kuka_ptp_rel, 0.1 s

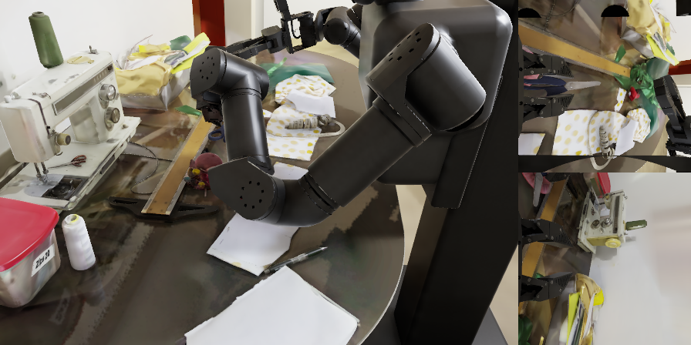R joints 35 -23 -58 -144 -49 46 29, 402 -412 216, 92 26 -29, 26 -96 -2, 50. L joints -48 13 -51 -118 15 78 -45, 370 -169 120, 4 -71 -71, -100 -6 0, 32. Camera 209 822 612, 6 -83 -55, -100 -8 1

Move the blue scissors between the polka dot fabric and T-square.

R: GRIP(49.6)
L: PTP_REL {A1 -0.21, A2 -0.81, A3 -0.38, A4 0.66, A5 -0.04, A6 -0.06, A7 0.10}
L: GRIP(0.0)
